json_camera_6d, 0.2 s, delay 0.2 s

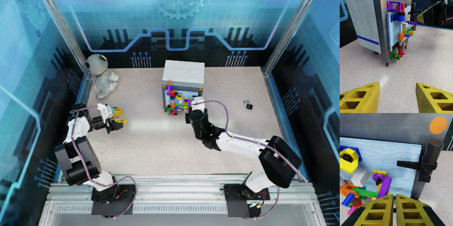R 111 -31 948, -10 -64 76, 99 -11 4, 0. L -215 16 918, 88 -26 39, 43 77 -47, 40. Camera 984, -1 -51 -86
{"right": {"position": [0.111, -0.031, 0.948], "rotation": [-0.056, -0.763, -0.644, 0.993, -0.110, 0.044], "gripper": 0.000}, "left": {"position": [-0.215, 0.016, 0.918], "rotation": [0.179, -0.580, -0.795, 0.431, 0.773, -0.467], "gripper": 0.040}}

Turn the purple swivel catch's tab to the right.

{"right": {"position": [0.103, -0.012, 0.976], "rotation": [-0.078, -0.761, -0.644, 0.987, -0.150, 0.057], "gripper": 0.000}, "left": {"position": [-0.215, 0.015, 0.918], "rotation": [0.180, -0.580, -0.795, 0.430, 0.773, -0.467], "gripper": 0.040}}
